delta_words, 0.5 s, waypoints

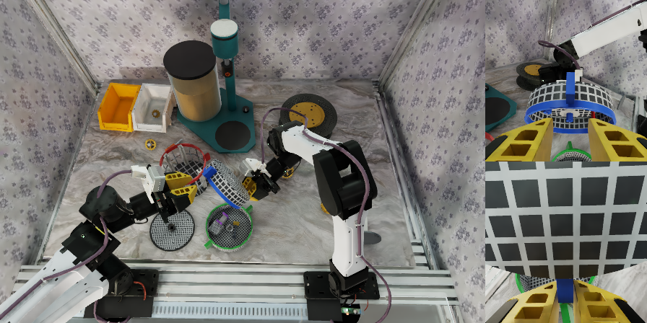R -2 771 313, -75 41 -52, -47 23 85, 8. L -134 615 276, 87 7 49, 49 -22 -84, 26. Camera 877, -1 88 48, 100 2 0

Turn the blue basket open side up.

R away 1 tipaway 1 close 8 L up 9 away 1 tipaway 2 ccw 1 tipright 3 open 1
